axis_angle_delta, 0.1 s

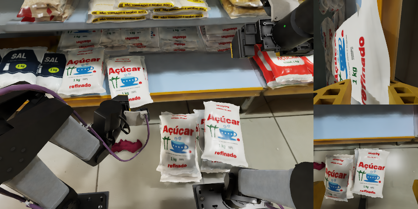R 271 -272 309, 46 1 -89, -1 -100 -1, 93. L 322 73 48, 88 -24 -40, -42 -4 -90, 30. Camera -49 -7 603, 54 -4 -84, -7 -100 1

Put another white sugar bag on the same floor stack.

right position: 0.0 0.0 0.0
left position: 0.5 0.0 0.3; rotation: -0.29 -0.42 0.86 1.1; gripper: 0.0
